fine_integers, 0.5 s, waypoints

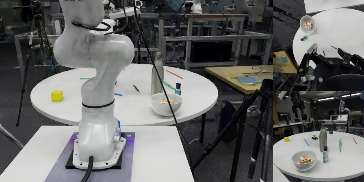R 398 -104 311, 3 -16 -99, 9 98 -16, 88. Camera -728 -139 478, 94 1 -34, 1 -100 0
39752,-10378,31126,1308,30914,-2487,8760

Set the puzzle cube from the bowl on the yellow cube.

30400,-23745,16415,4498,30984,-427,8160
